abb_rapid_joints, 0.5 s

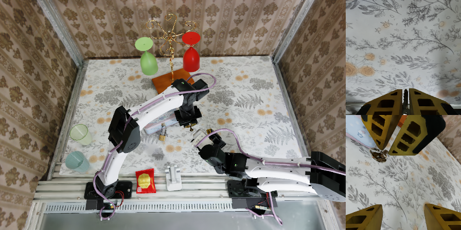R joints 68 58 18 1 47 -9, 202 -112 108, 87 24 -43, 46 -67 57, 39. L joints -54 124 115 -77 9 -65, 253 -50 113, -8 -15 -99, 25 -96 13, 4. Camera -165 6 938, 49 2 -87, -1 -100 -3
T_ROB_R: MoveAbsJ [68.4,57.6,17.8,1.2,47.4,-8.6], vmax, fine, tool0;
T_ROB_R: g_MoveTo 39.1;
T_ROB_L: MoveAbsJ [-53.8,123.8,114.9,-76.8,9.0,-64.9], vmax, fine, tool0;
T_ROB_L: g_MoveTo 3.9;

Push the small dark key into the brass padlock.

T_ROB_R: MoveAbsJ [73.5,68.1,25.2,1.2,52.6,-9.5], vmax, fine, tool0;
T_ROB_R: g_MoveTo 34.9;
T_ROB_L: MoveAbsJ [-52.8,125.8,114.7,-78.0,10.0,-65.7], vmax, fine, tool0;
T_ROB_L: g_MoveTo 0.0;
